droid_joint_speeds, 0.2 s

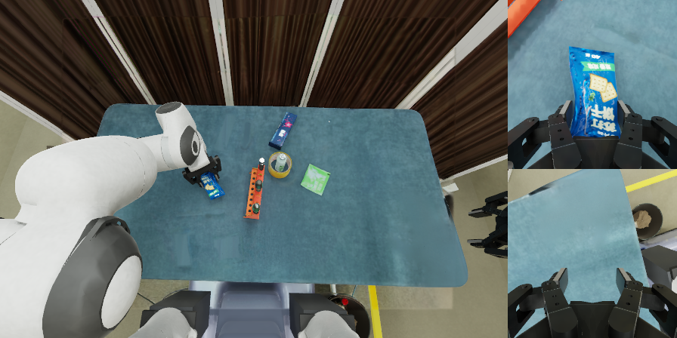R joints -11 -28 -28 -141 -15 115 34, 304 -527 311, 0 0 -100, -95 32 0, 58. L joints -10 27 3 -121 -18 129 112, 491 156 39, -32 -18 -93, -49 87 0, 50. Camera 242 -18 848, 34 1 -94, 2 -100 0

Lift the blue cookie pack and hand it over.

[0.00, 0.00, 0.00, 0.00, 0.00, 0.00, 0.00, 0.32, -0.02, -0.25, 0.01, -0.01, 0.06, -0.23, -0.10, 0.41]
